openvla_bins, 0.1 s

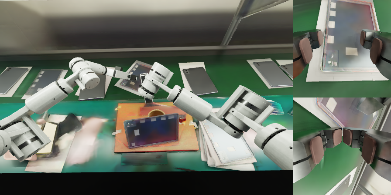R 3 -91 971, 1 -17 98, -15 -97 -17, 14. L -115 -149 999, 39 -3 92, 88 31 -37, 102. Base. Head 0 54. Camera 748, -1 -59 -81

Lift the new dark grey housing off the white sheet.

128 128 128 128 128 128 34 128 128 128 128 128 128 255 128 128 128 128 128
